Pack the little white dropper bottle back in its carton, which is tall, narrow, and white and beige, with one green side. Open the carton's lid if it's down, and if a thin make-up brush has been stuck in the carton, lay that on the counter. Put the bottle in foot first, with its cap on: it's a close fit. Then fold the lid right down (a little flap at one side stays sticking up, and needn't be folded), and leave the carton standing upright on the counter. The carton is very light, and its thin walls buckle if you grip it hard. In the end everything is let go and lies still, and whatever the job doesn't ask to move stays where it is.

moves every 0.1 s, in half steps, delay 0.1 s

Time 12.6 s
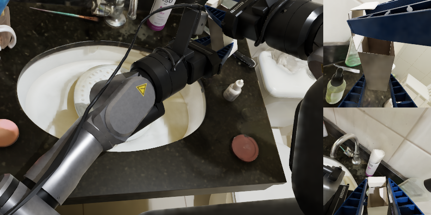C558 R563634384454556569568472567042e643621304 L576654379574506567563456435041e490647276

R491508512
R493508511e498494506
R508496492e515488498
R523484477
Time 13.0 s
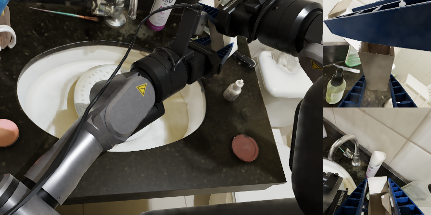C558 R561635386454555569568472568042e642621305 L576654379574506567563456435041e490647276

R523482475
R514492485
R511492489500502500507
R514492485500502500507
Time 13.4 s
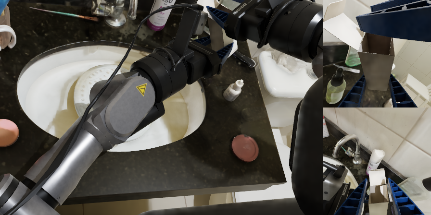C558 R564632382454555569568472568043e646619303 L576654379574506567563456435041e490647276

R514490487e521480493
R513494489e520478495
R509494490
R507494489
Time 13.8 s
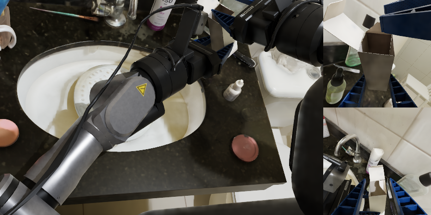C558 R566630380454555570568472567048e649617302 L576654379574506567563456435041e490647276

R509496490
R510496492
R507498496
R506498500e508488500
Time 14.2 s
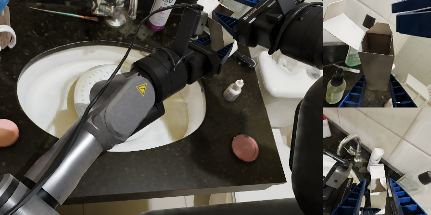C558 R566630378454555570568472567048e650616301 L576654379574506567563456435041e490647276

R504500499e506490500
hold
hold
hold
